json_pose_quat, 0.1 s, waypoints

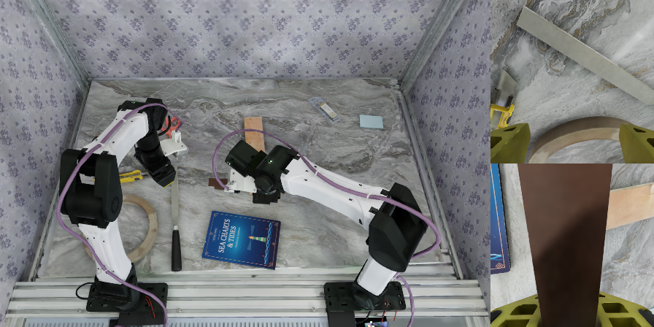R 257 -55 142, 36 -4 -93, 93 -6 36, 22. L 322 250 83, -14 1 -99, -75 -65 10, 60. Camera -144 3 971, 49 0 -87, 0 -100 0
{"right": {"position": [0.257, -0.055, 0.142], "rotation": [0.142, 0.718, 0.671, 0.119], "gripper": 0.022}, "left": {"position": [0.322, 0.250, 0.083], "rotation": [0.026, 0.906, -0.417, -0.064], "gripper": 0.060}}

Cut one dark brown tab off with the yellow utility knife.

{"right": {"position": [0.298, -0.062, 0.153], "rotation": [0.088, 0.701, 0.698, 0.115], "gripper": 0.001}, "left": {"position": [0.340, 0.316, 0.097], "rotation": [0.003, 0.839, -0.543, -0.019]}}
